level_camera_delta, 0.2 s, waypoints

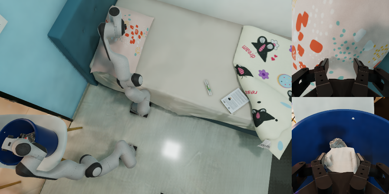R -866 1236 39, -64 76 13, 23 2 97, 60. L -226 1261 949, -6 96 27, -98 0 -21, 51. Camera 1742, 0 96 28, 100 0 0

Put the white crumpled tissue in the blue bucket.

R481530516503500500460 L500500500500500500499
